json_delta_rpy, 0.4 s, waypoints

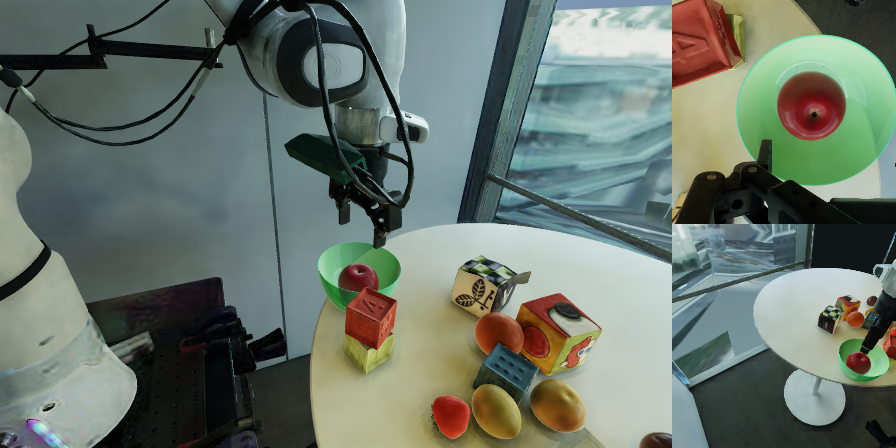R 441 61 147, 2 2 -100, -27 96 1, 87. Camera 226 -362 429, 33 81 -48, 93 -36 2

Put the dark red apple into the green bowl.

{"arm": {"position": {"x": 0.4, "y": -4.5, "z": 1.8}, "rotation": {"roll": -1.0, "pitch": 1.2, "yaw": 0.0}}}
